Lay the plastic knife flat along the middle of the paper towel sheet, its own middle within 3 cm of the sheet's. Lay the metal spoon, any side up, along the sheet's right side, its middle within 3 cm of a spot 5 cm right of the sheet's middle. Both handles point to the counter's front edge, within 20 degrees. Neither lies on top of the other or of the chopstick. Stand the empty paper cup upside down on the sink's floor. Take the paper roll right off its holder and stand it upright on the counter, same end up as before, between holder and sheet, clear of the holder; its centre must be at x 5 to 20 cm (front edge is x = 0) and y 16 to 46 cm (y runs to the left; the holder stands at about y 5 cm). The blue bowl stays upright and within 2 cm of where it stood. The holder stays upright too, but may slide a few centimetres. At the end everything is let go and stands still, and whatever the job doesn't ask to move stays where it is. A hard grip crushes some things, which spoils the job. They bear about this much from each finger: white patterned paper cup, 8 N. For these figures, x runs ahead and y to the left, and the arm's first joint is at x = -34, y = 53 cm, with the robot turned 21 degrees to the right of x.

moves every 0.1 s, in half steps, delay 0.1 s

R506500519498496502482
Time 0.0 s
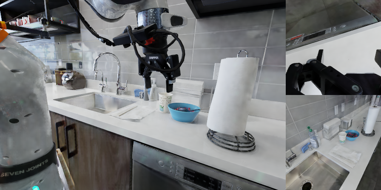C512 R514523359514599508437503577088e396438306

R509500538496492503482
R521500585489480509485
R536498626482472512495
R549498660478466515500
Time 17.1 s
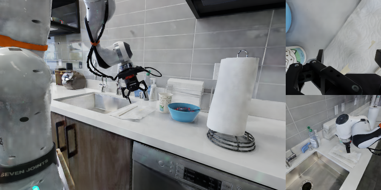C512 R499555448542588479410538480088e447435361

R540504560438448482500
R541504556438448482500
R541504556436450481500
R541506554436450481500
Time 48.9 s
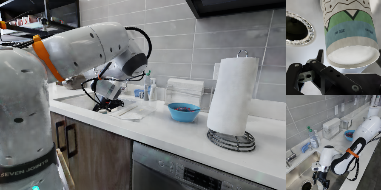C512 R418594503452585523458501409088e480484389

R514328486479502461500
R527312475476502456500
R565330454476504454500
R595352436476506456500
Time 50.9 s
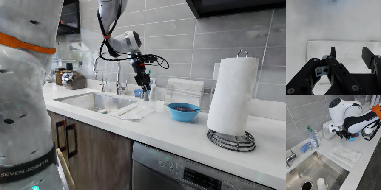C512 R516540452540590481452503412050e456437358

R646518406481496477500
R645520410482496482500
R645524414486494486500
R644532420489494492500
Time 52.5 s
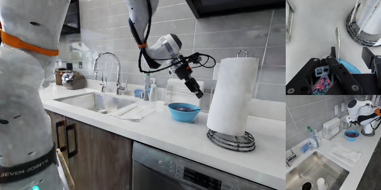C512 R575538418557577470452501412050e469441354

R502542514501496508500
R502530512501496506500
R503516506
hold
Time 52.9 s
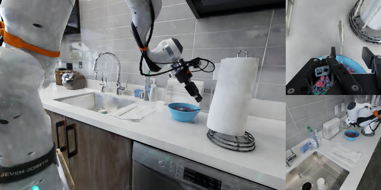C512 R575544420555579472454500411050e472443354

R500494498
R498492498
R496494497
R494496497
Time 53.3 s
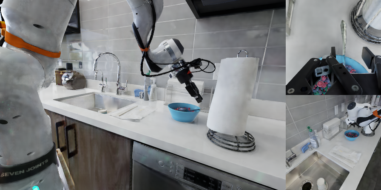C512 R576544421555579472454500411050e473444354

R495496495
R497496496
R497496494
R497496494
R497496496
R512516487
R522532483
R531546480
R526544487
R527546495
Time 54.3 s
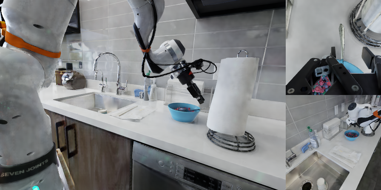C512 R578546418555578471455499411050e474444354

R524542499
R526538501
R528536504
R527532506
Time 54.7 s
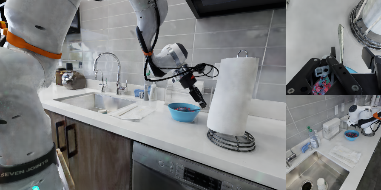C512 R580550416555579471455498410050e476446354

R527532508
R527530508
R527530508
R525528509
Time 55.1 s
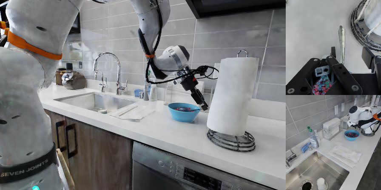C512 R582553415555579471456498410050e477447354

R521524509504504499460
R517520510504504499460
R515516512504504499460
R515514512504504499463
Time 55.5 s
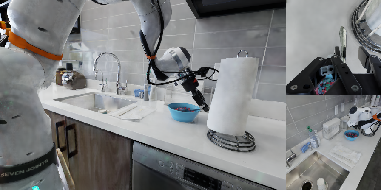C512 R583554415555579471455498411028e479448354

R515514512504504499472
R513514510504502499481
R509512507502502500491
R503508504
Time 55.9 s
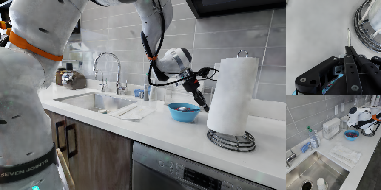C512 R585555416555579472454500411003e480449354

R500508502
R496508499
R494508497
R494508497
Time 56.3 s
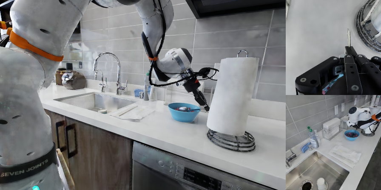C512 R585555417555579472454500411003e480449355

R494508497
R494508497
R494508497
R494508497
R494508497
R494508497
R494508497
R494508497
R494508497
R494508497
R494508497
R494508497
R494508497
R494508497
R494508497
R492472497
R490438497
R473398503
R455358506
R455370504
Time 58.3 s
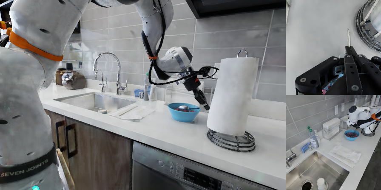C512 R584547419554580472453501412003e478447354

R462398497
R472438486496496499498
R478466481496496501498
R480476481496498503498
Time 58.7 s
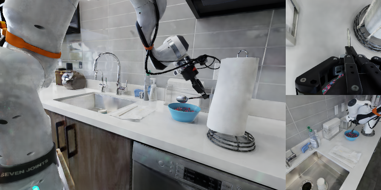C512 R582540420555579473453502412003e474444354

R482474482
R484472484
R485474488
R489482492
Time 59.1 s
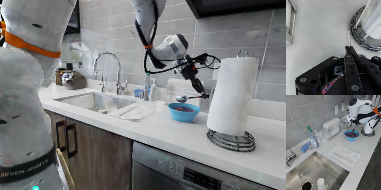C512 R580538418554579472454500411002e472443353

R494494497
hold
R502506502
R504506503
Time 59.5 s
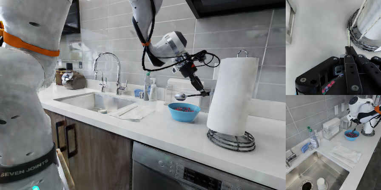C512 R579536417554579471454499411002e470442352

R505504505
R505504505
R505504507
R505504507
R505504507
R505504507
R505502507
R505500507
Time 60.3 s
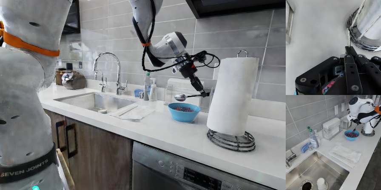C512 R579537417554579471454499411002e471442352

R505500505
R503498504
hold
hold
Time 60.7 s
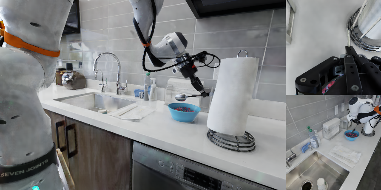C512 R580537418554579472454500411002e471442352

hold
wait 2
R471504504497514504498
R442506509497530510498
R417508517496542514498
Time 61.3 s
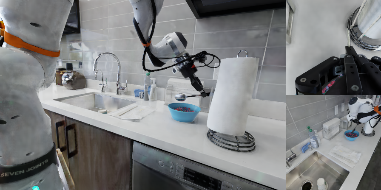C512 R577537417551580468449498414002e471443354

R406506524496548516498
R408506526496550518498
R410508522496552518498
R415512521496554518498
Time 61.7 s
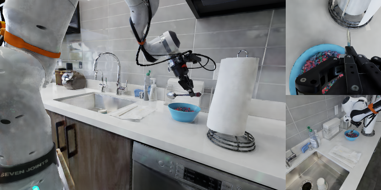C512 R561538421534583456431490428002e472445359

R416514521496554518498
R416516523498554516498
R414518525498554516498
R412520525498554516498
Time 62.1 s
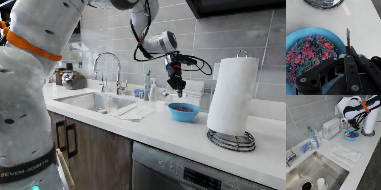C512 R547540423513584448416482449002e474449364

R412522523498552516498
R439516518496540512498
R439518516497538510498
R433522517497542510498
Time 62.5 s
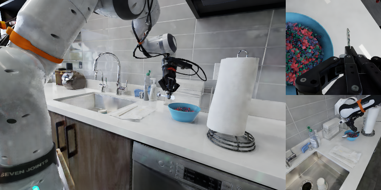C512 R535543426495584446409474468002e477453367

R442518514499536508498
R435520516497538510498
R429520517497540510498
R440516514497534508498e501508510
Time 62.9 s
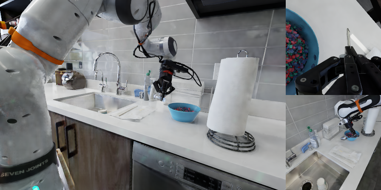C512 R524547429480583448406468486002e478456369

R435520516497536510498
R428522513495540509498
R439518506495536507498
R435524503493538507498
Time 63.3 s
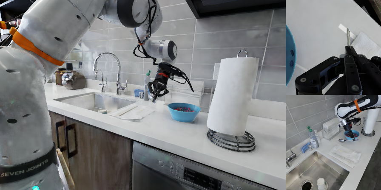C512 R514550433465581453408461502002e479457369

R427528502493540509498
R439526500495534507498
R452540498497532506498
R464550497497530504498
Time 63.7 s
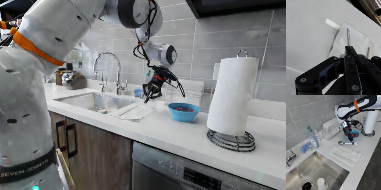C512 R504553435453577458412456517002e480458369

R468554496498530502498
R479544493498524500498
R487540492498518500498
R495536491498514498498
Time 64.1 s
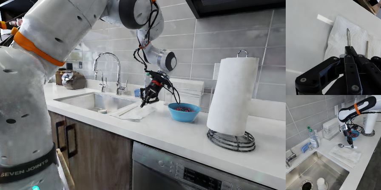C512 R500560435446576463416453526002e481458368

R497534492498512498498
R499532492498512498498
R499530492498512498498
R501528492500510498498
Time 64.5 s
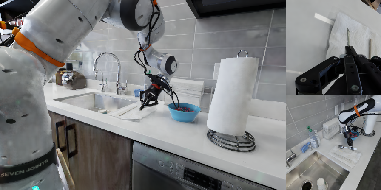C512 R499564436444575464417452529002e483459368

R501526492501510496498
R501526492499510496498
R499520492499508496516
R499514490499508496516
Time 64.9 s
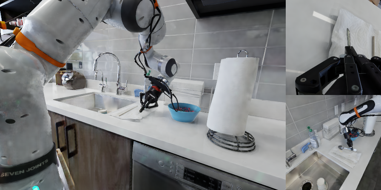C512 R499566436443575466418451530005e483460368

R501514490499508496514
R501512490499506496505
R502510488497506496500
R501510490497506496500
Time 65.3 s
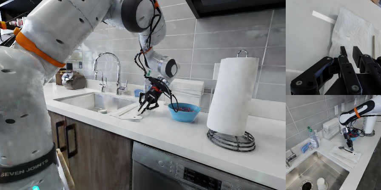C512 R499567436443575467418451530018e483460368

R501508490499504496500
R501502492
R501498494
R499492494
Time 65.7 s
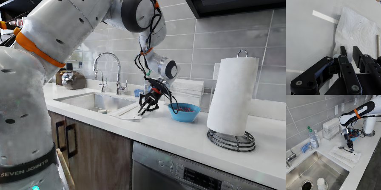C512 R499569435443575467418452532018e483460368

R499490496
R500492498
R500496498
hold
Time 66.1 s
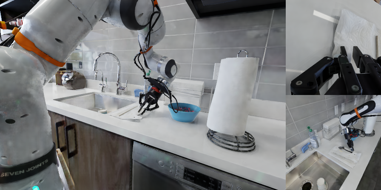C512 R499567435444576467418453532018e483459367

hold
R500504500
hold
hold
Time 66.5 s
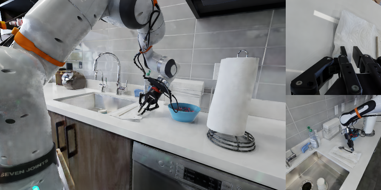C512 R499567434444576467418453533018e482459367

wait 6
R513484510
R526468518
R554428517499512492532
R579390514498522486532
R590370494496540471529
R591358472493552461520
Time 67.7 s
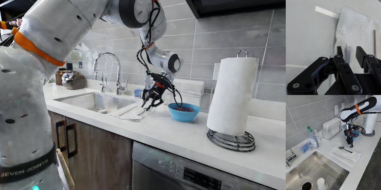C512 R509558438447580473418459539039e480456365

R585358453492560455512
R578364444492564451500
R571374439493566449500
R565382436493566449500
